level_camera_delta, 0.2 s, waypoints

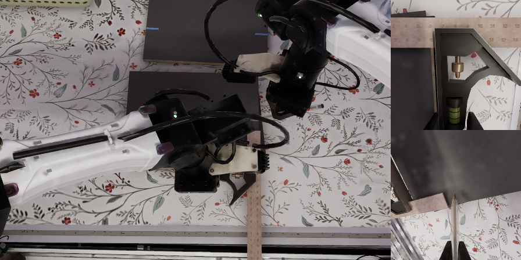R 131 781 278, -18 95 -25, 34 30 89, 7. L 11 822 183, 20 98 0, -4 1 -100, 26. Camera 875, -1 95 30, 100 1 0

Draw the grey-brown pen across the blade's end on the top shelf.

R499492502502500502493 L501498499500501499474
